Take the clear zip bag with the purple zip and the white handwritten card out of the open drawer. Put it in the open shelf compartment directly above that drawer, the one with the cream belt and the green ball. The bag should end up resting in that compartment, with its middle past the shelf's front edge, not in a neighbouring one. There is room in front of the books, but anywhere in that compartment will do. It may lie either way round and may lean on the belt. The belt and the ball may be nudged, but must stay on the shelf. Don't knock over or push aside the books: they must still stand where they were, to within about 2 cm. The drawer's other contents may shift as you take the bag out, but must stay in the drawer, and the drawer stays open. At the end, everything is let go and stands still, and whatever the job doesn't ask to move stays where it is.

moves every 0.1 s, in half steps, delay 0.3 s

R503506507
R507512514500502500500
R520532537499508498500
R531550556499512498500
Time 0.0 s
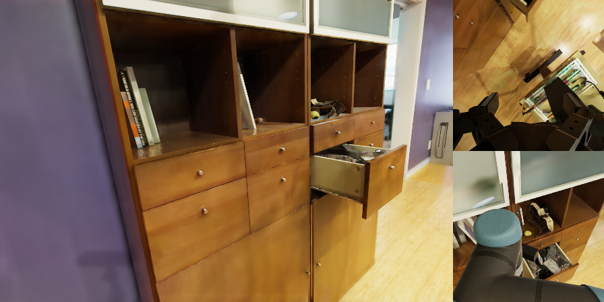C514 R606458385501600499595498469085

R547576586498520496500
R560598609498528496500
R572616629497536495500
R578628642497544493500
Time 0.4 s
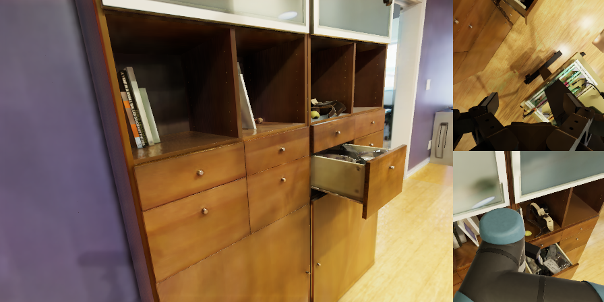C514 R608460389502600499594498467085

R584636648497550493500
R585640652497556493500
R587642656496560491500
R588642657498562490500
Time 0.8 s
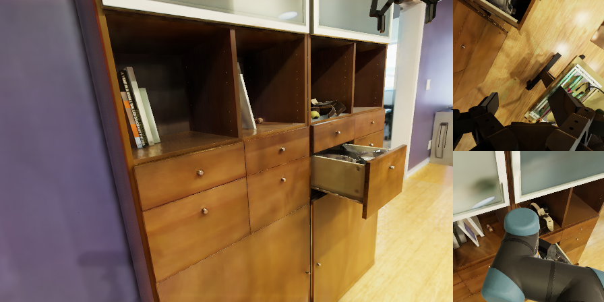C514 R616472404503600498589496454085

R588642657498564490500
R588640657498566490500
R589640659498568490500
R589640659497570488500
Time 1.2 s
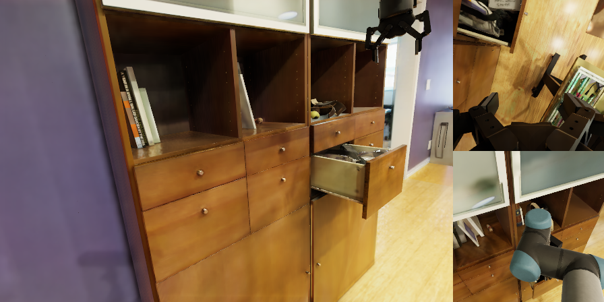C514 R626488423506600496575493434085

R589640659497570488500
R589642659497570488500
R586642658498568490500
R586642658498566490500
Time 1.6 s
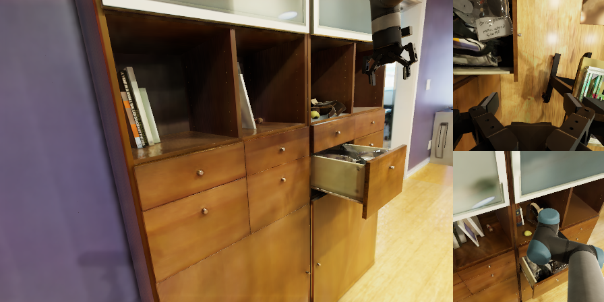C514 R636505443509599493554489416085

R586642658498564490500
R588642657498560490500
R584648648498556490500
R579654638498552492500
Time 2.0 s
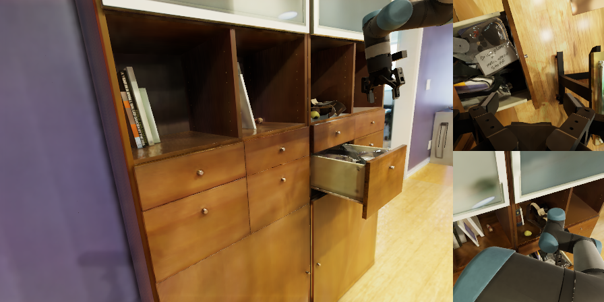C514 R646521462511599489528487405085

R565654613497546493500
R553652592497542495500
R539638563497534495500
R527624543498528496500
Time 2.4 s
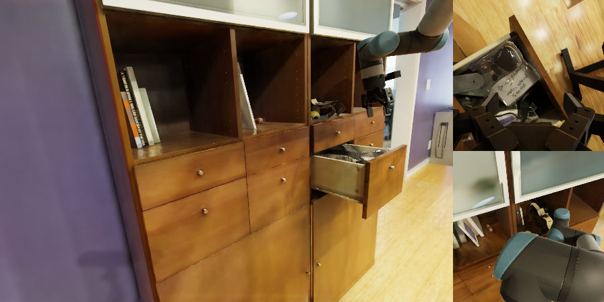C514 R656537481512598486504486401085

R517598523498520496500
R510576513499514498500
R506550504497510499500
R504532500497506499500
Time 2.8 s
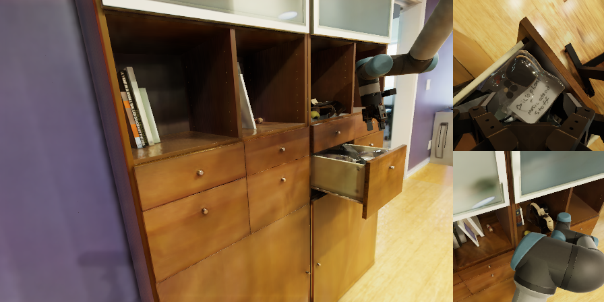C514 R661554490512598484489485402085

R504518498
R503512496
R503508496
R502508495
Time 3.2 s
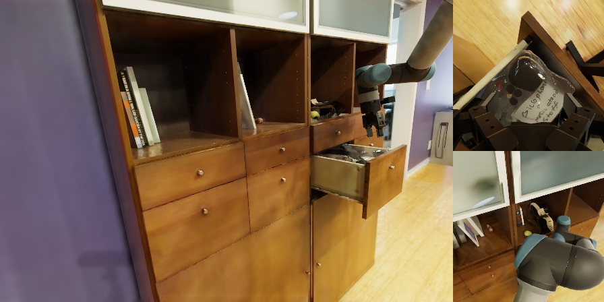C514 R662560492512598483484485402085

R502506495
R501504497
hold
hold
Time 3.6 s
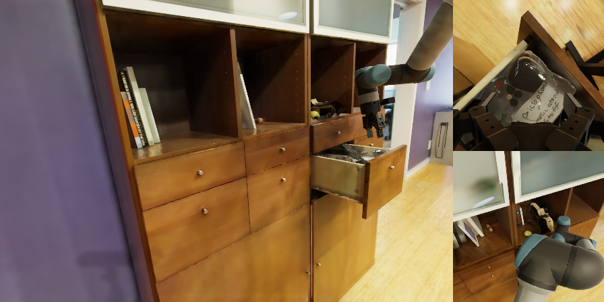C514 R662561492512598483483485403085

hold
hold
hold
R502506499501496502500
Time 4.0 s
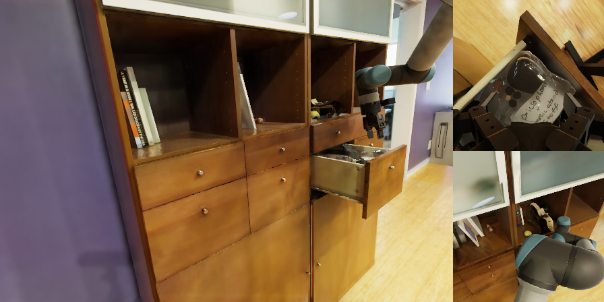C514 R662562491512598482483484403085

R504516500501492502500
R506532499500480504500
R510548498498468505500
R509554496498470505500
R508556494497476504500
R507552492499484503500
R505550491498492501500
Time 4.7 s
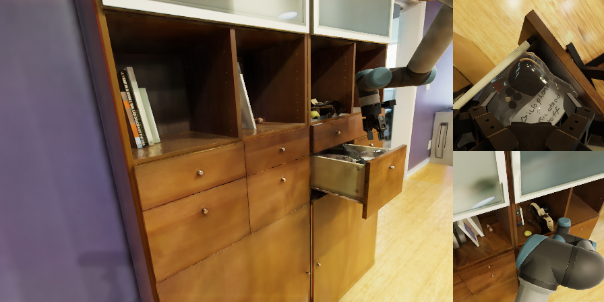C514 R663564492512598483490484402085

R504548489
R504548489
R504546489
R504546489
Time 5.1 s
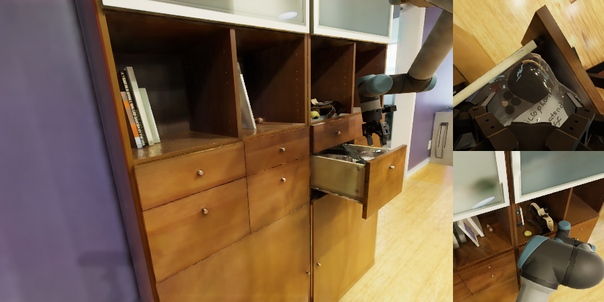C514 R664570491512598483498483401085

R504542489
R504538489
R503528492
R501518493
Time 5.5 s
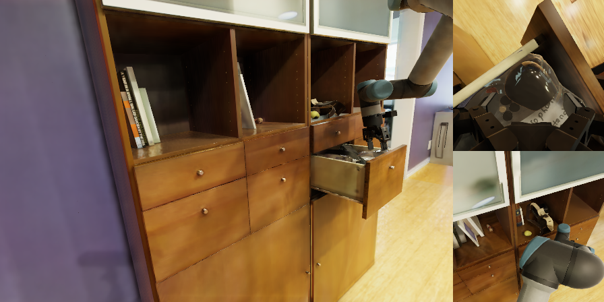C514 R665575490512598483498483401085

R499512494500500500460
R500506496500500500460
R498504496500500500460
R498504496
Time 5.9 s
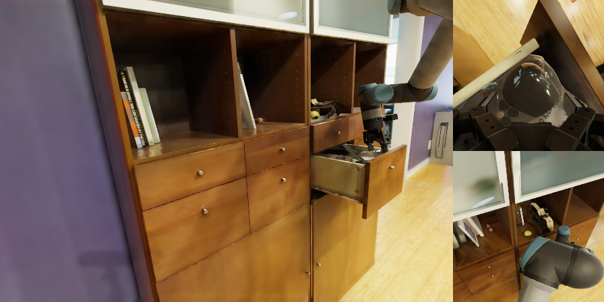C514 R665579490512598483498483401085

R498502496500500500460
R498502496500500500460
R498502496500500500460
R499500498500500500460
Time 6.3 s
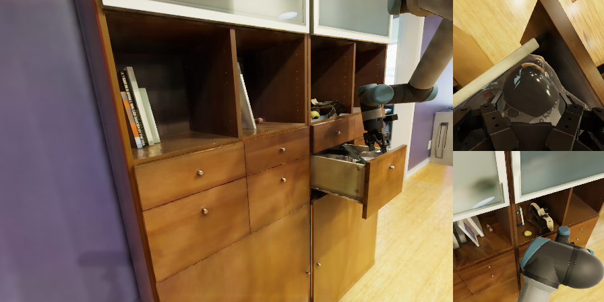C514 R665579490512598483498483401067

hold
R497490499
R497482499
R496458497
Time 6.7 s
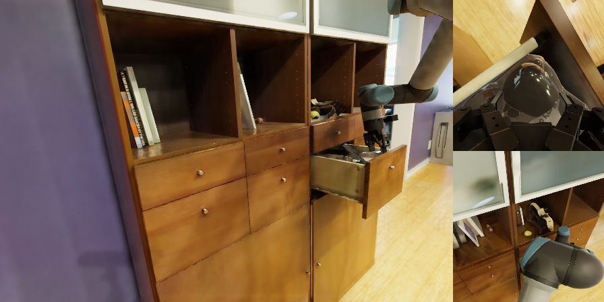C514 R665579489512598483498483401067

R494436496
R490412494
R488394493
R482382486
R479376483
R480384481
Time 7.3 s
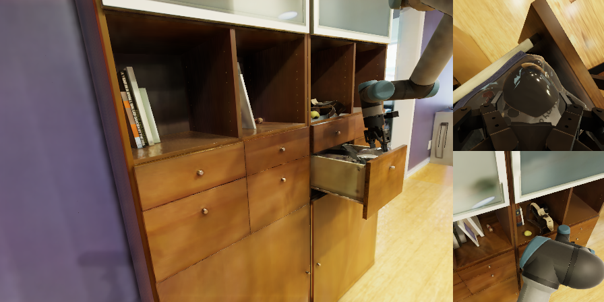C514 R665574488512598483498483401067

R481396483
R482416486
R487434491
R489454496
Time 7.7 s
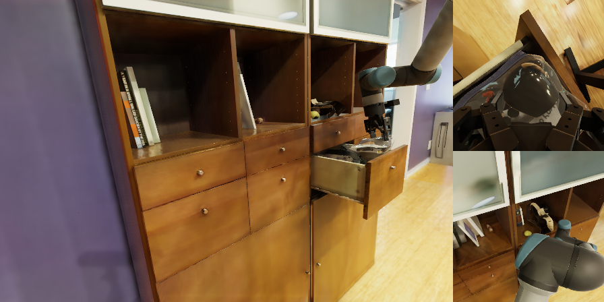C514 R663561486512598483498483402067

R491468500
R494478501
R495484503
R495486504
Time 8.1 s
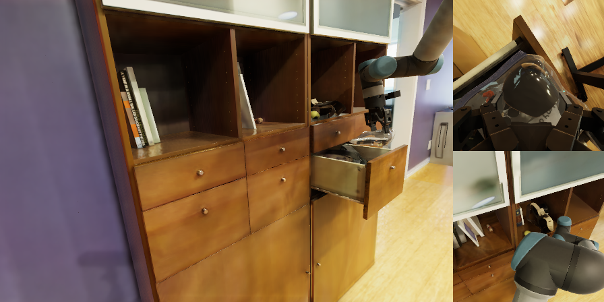C514 R662554484512598483498483402067

R497492504
R499496503
hold
hold
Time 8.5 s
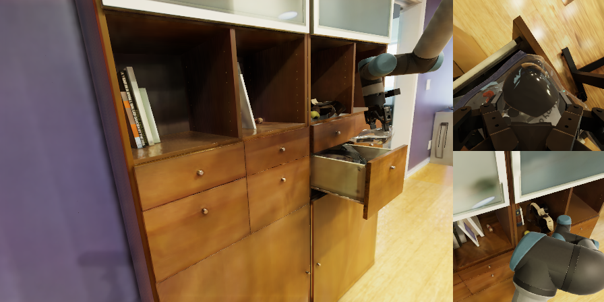C514 R661552484512598483498483401067

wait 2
R497492499
R492482497503500501490
R480454490508500503490
R465428483513502505490
R448390474523504507490
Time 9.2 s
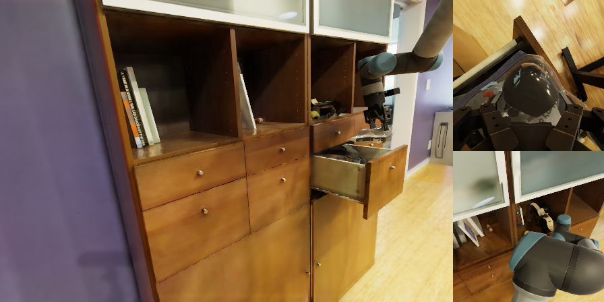C514 R661551484512598483498483401067

R434360467531506510490
R420332463542508513490
R412316460550510516490
R393322475560512518490
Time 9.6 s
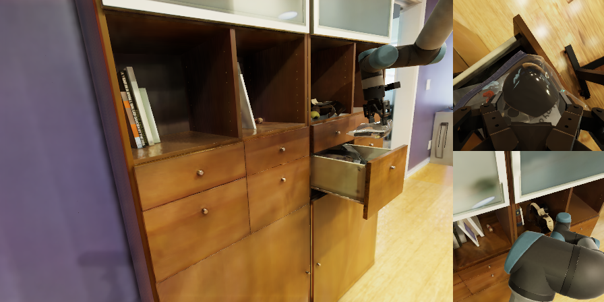C514 R657543483510599488498489401067

R379332493568514521490
R367386532565514520490
R360436564562512519490
R366482586552510515490
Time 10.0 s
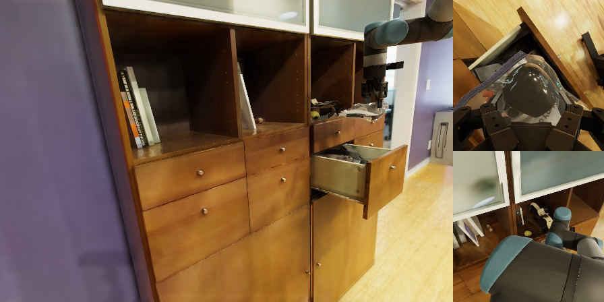C514 R647523480504600508494508401067

R375514597542508513490
R395534592529506510490
R410544585519504507490
R426546577511502504490
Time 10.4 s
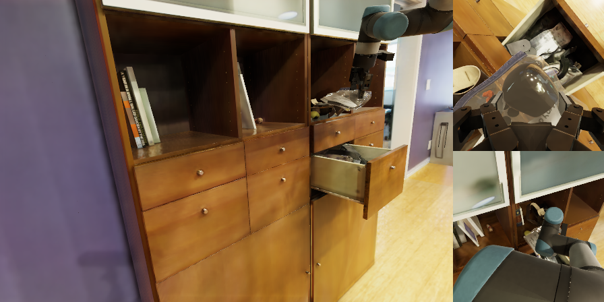C514 R631512486498594533487533406067

R435548573505500502490
R446544563
R456538556
R463532548
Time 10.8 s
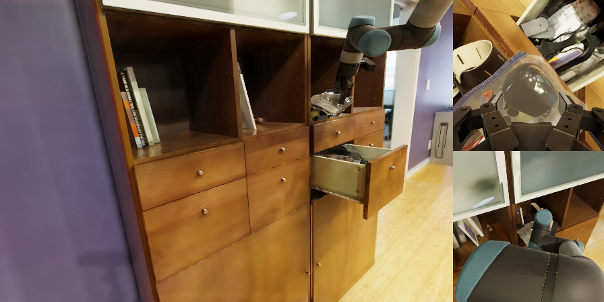C514 R620516497496590543484541410067

R468526544
R473522537
R475518532
R483516521
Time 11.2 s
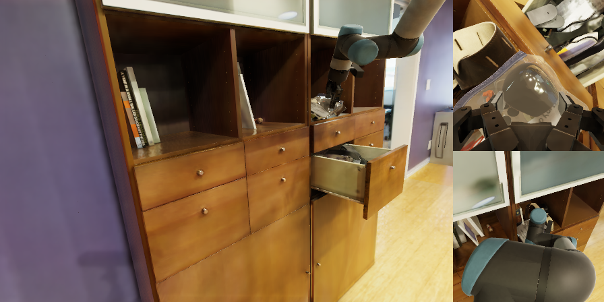C514 R614519504495590544484542411067

R489514514
R494512507
R497510504
R498510501
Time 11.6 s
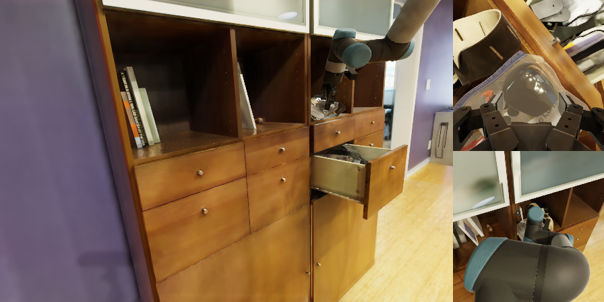C514 R611521508495590544484543411067

R500510500
R499508498
R499506498
R499506498
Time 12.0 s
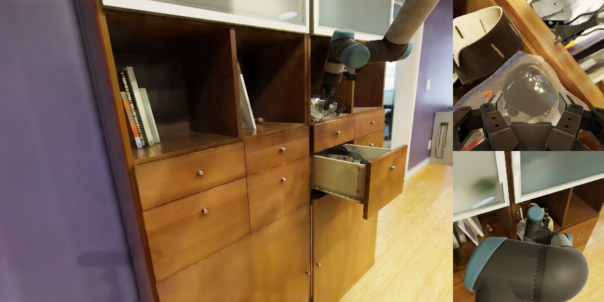C514 R611521509495590544484543411067

R499506498500500500518
R499504498500500500518
R499504498500500500518
R498504496500500500518
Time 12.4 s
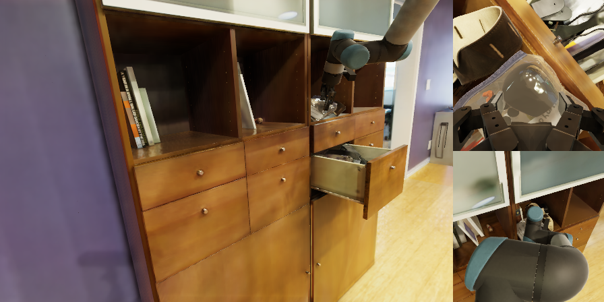C514 R611521509495590544484542411067

R499496494500500500516
R500488491
R504466480
R504444471
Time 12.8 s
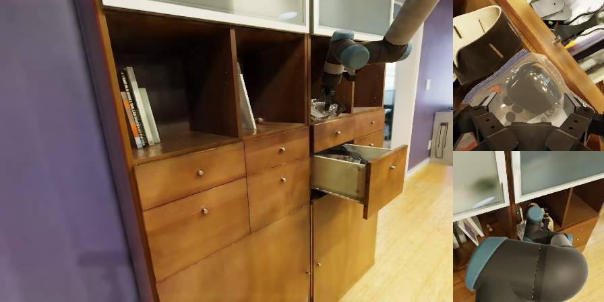C514 R611522509495590544484542411084

R512420455
R517404439
R527404427
R533408420
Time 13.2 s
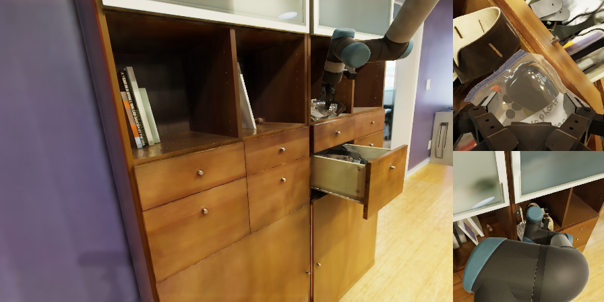C514 R611519507495590543484542411085

R536424423
R535438430
R531452443
R526464457
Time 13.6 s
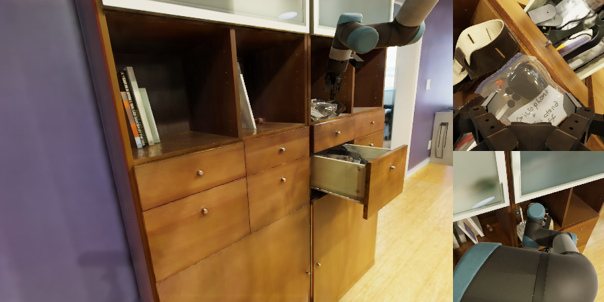C514 R613509499495590543484542411085

R518476472
R511484481
R508488489
R506490493
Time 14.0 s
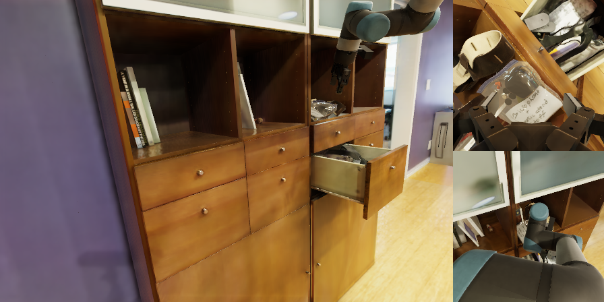C514 R616504492495590543484542411085

R505492496
R505492497
R505494497
R504494498
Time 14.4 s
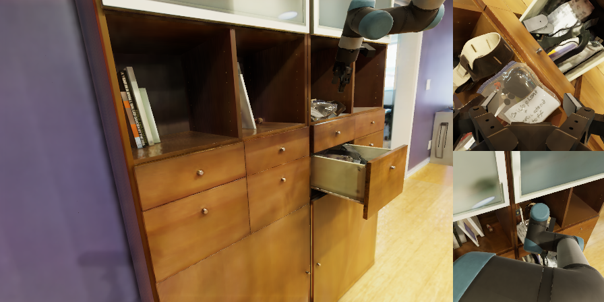C514 R617503491495590543484542411085

R502496499
hold
hold
hold
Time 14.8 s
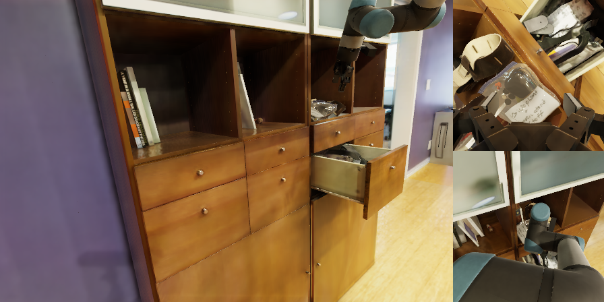C514 R617502491495590544484543411085

hold
hold
hold
hold
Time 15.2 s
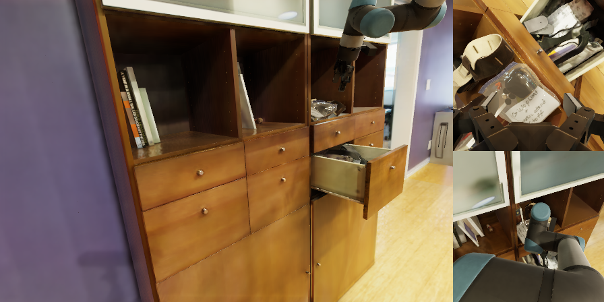C514 R618501491495590544484543411085

hold
hold
hold
hold
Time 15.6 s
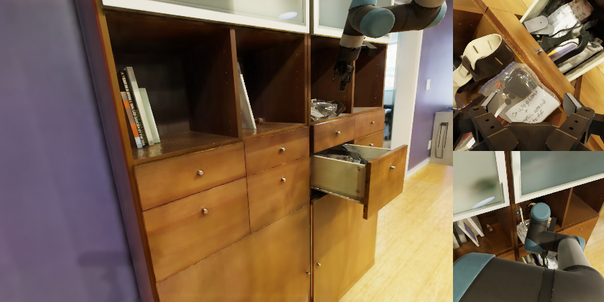C514 R618501491495590544484543411085

hold
hold
hold
hold
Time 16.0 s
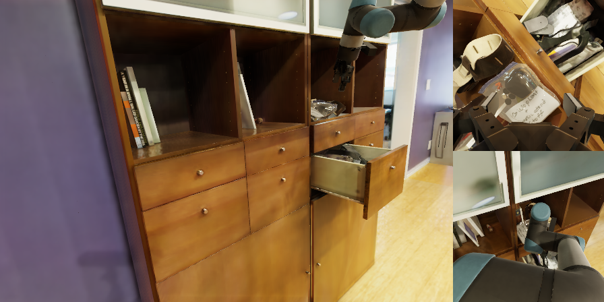C514 R618502491495590544484543411085

done
